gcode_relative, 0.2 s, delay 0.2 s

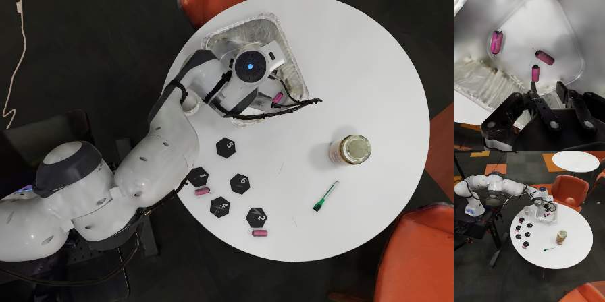R 740 247 109, 16 25 -95, -85 53 -1, 41. Camera 564 -71 1207, 2 9 -100, 96 -28 0

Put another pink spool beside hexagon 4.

G91 G1 X2.1 Y3.6 Z-3.4 A0.0 B0.0 C0.0 S39.9
